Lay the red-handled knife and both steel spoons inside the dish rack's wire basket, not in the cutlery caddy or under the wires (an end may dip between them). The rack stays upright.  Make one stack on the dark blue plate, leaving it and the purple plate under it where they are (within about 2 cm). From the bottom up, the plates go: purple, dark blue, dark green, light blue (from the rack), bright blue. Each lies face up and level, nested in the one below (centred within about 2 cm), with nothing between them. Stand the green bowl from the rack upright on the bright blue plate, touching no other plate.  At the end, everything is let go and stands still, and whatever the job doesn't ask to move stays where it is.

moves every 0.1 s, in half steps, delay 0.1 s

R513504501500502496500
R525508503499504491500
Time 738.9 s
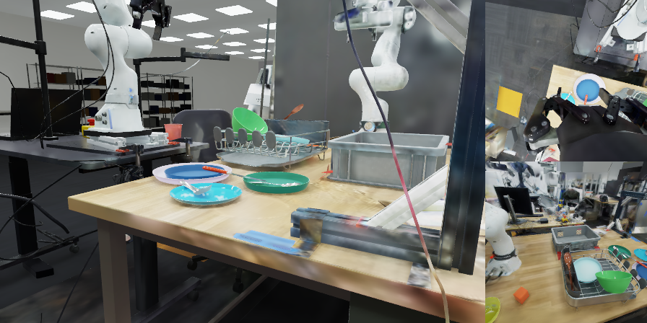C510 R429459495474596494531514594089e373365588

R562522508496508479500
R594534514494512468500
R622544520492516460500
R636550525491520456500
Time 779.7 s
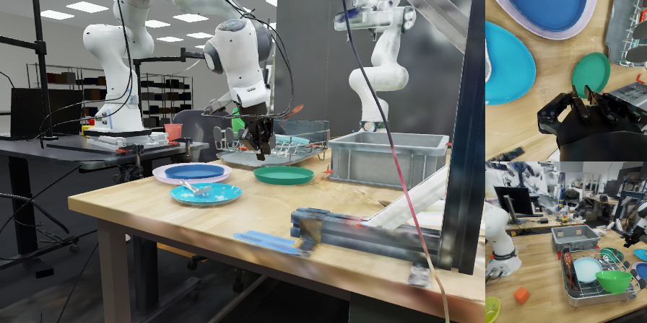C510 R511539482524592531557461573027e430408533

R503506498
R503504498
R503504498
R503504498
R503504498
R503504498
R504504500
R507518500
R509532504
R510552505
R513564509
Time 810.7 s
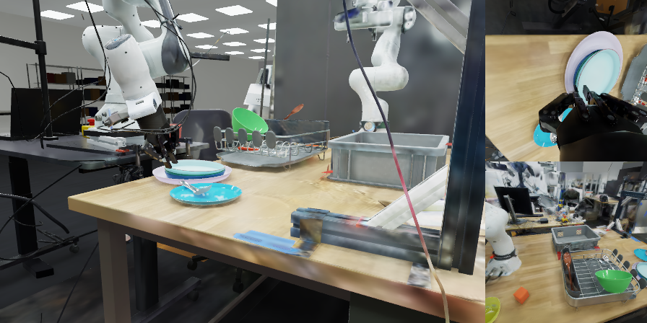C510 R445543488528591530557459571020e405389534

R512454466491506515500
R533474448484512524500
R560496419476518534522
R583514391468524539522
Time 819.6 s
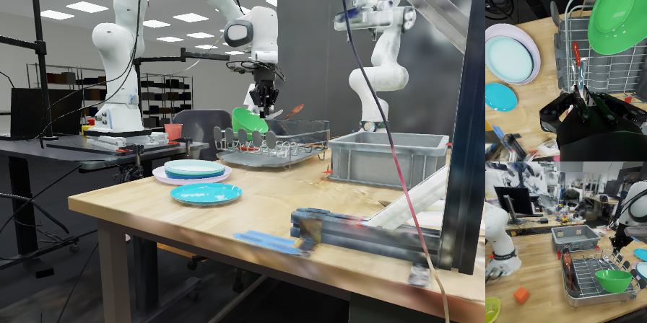C510 R519514552501600502568498573016e427379578

R612448633496496500490
R611470626497496502490
R614494620495496503490
R600544591495498503490
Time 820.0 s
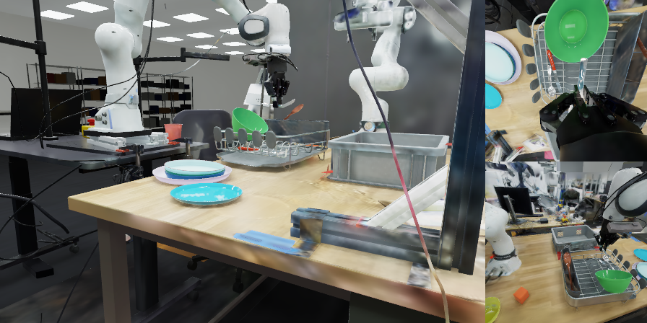C510 R532506575501600502566497575016e430381584

R586586564494500502490
R563600529494500502490
R552596503
R546564490
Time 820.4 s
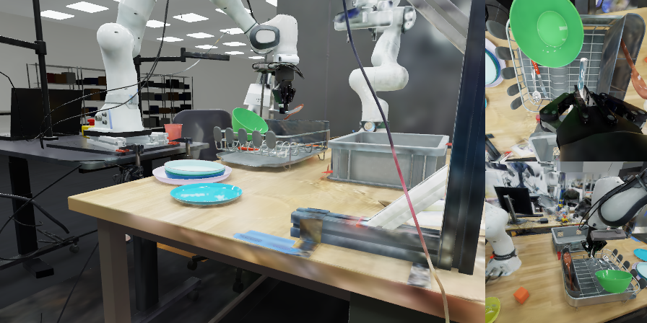C510 R537517585498600502564500577016e438386587

R542532488495502496490
R540508489497502495490
R539498490497502495490
R534498490497504495490
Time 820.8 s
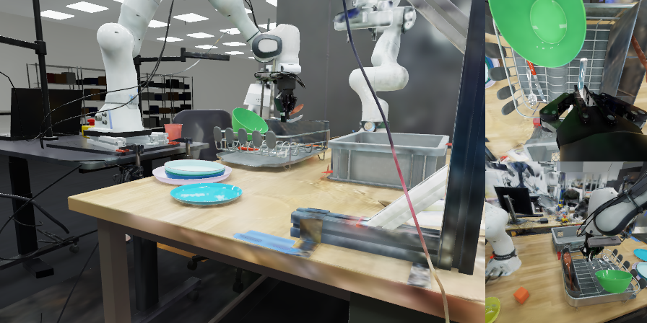C510 R539521585498600501564500577016e441390588

R529502489497504495490
R523506492
R517508494
R511508498
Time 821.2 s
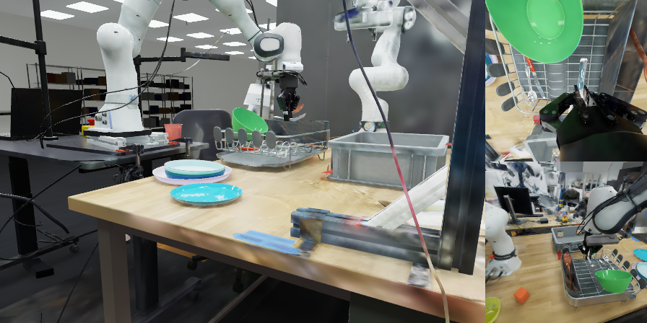C510 R542521583500600500565500576016e442391587

R506504501
hold
hold
R498496501
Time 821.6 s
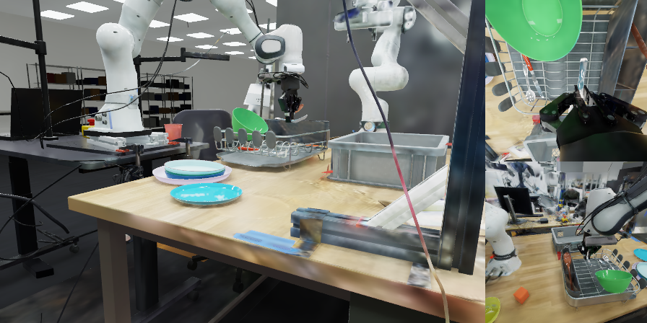C510 R543522583501600500566500575016e443392587

R497496499
R497496499
R497498499
R497498499
R497498499
R497498499
R497498499
R497510499
R497524499
R497556499
R497586499
R497604499
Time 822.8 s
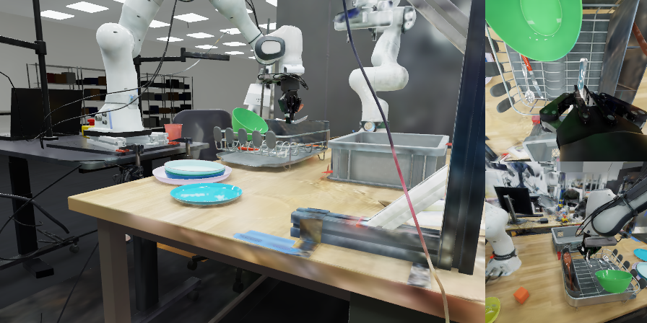C510 R543525583501600500566500575016e445394587

R500610500
R503596501
R508578502
R511558502
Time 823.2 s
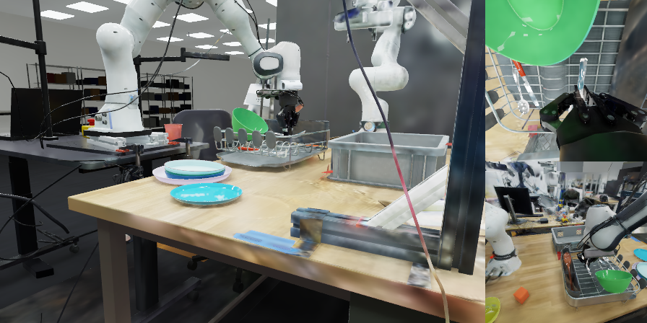C510 R541540583500600499566500575016e449400587

R514544503
R514528503
R511518502
R511512502
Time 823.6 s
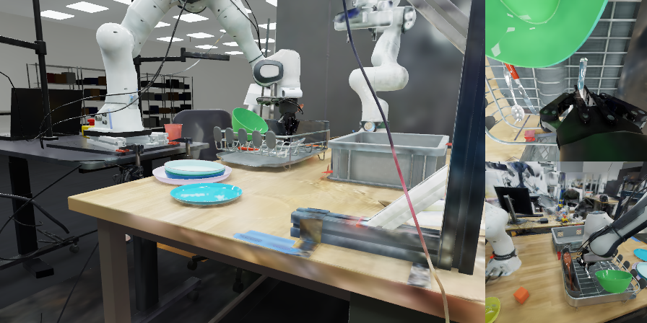C510 R542544583500600499566500576016e451403587

R508510502
R508510502501500502514
R506510501501500502511
R506510501501500502511
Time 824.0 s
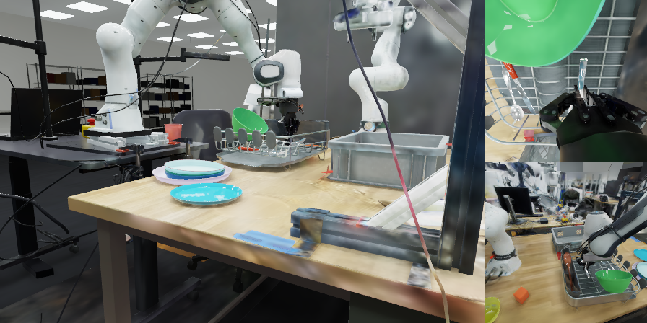C510 R543544583501600499566500576025e452404587

R501508502
R499506503
R498502501
hold
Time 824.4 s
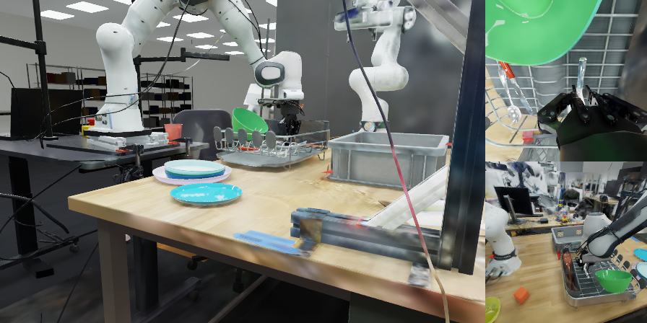C510 R543546583501600499566500576027e452405587

R497496502
R496496500
R496496500
R496498500
R496498500
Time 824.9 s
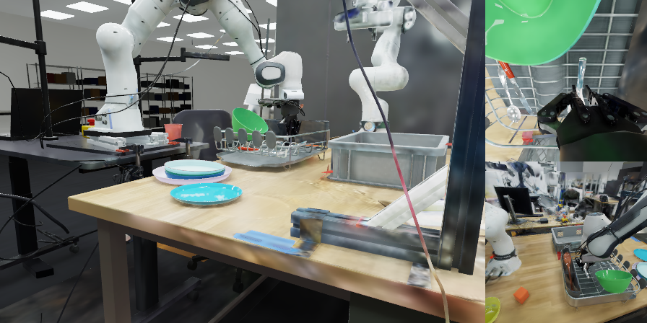C510 R543545583500600499566500576027e453405587

R498498501
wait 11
R498478501
R498460501
R497414499
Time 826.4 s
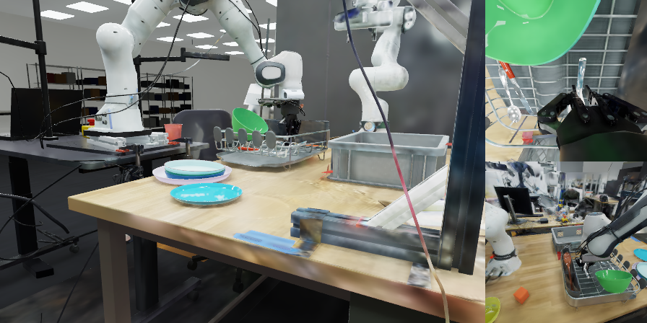C510 R543544583500600500566500576027e451403587

R496372500
R490334495
R481312488501500497500
R458332460504502495500
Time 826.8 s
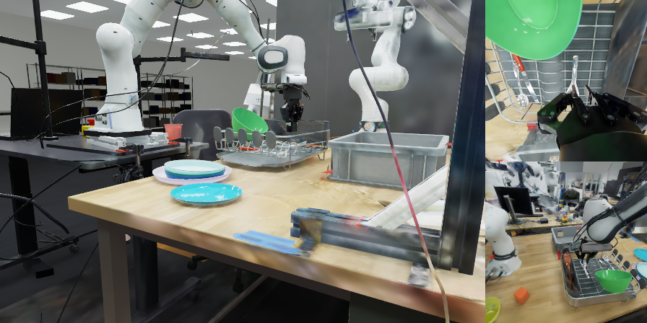C510 R546524584500600501565499576027e445395586

R438362435505504492500
R410428396510506489490
R392480370512508485490
R383524352514508481493
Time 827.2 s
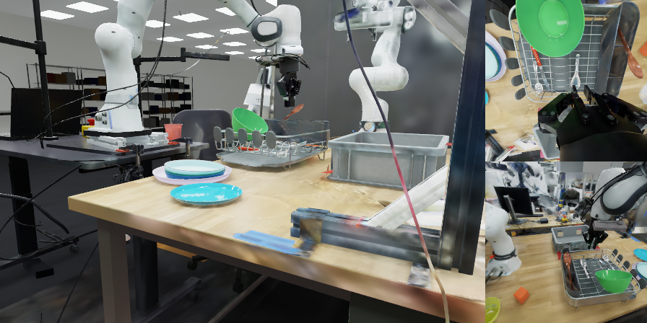C510 R538506572504600506567493574017e433383582

R384546346512508478500
R386554350513510475500
R390552356511510476500
R395550356511510476500
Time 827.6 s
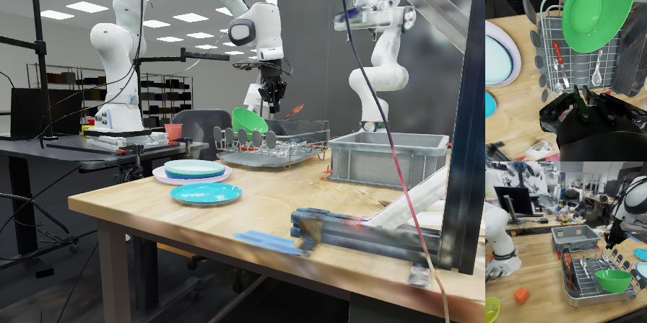C510 R521513549514598516569479569018e425379573

R398546354510510475500
R401544352508510476500
R402546349509510477500
R404552348508510479500
